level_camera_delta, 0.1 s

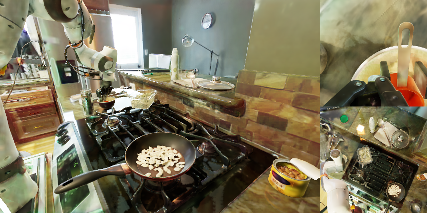R -384 318 990, -29 95 10, 35 1 94, 32. Camera 373, 0 35 94, 100 1 0

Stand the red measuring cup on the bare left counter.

R500500500500500500501
